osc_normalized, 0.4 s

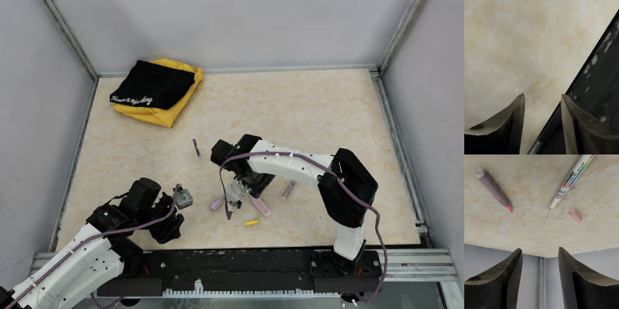R 256 -99 109, 25 -26 -93, 70 71 -1, 37. L 96 178 63, 21 -56 -81, -83 -53 15, 36. Camera -162 -26 962, 49 4 -87, 0 -100 -4

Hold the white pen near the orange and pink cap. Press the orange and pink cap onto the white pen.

[0.057, -0.066, -0.074, 0.097, 0.097, -0.140, 0.17, -0.023, -0.305, 0.004, -0.048, -0.037, -0.191, 0.18]
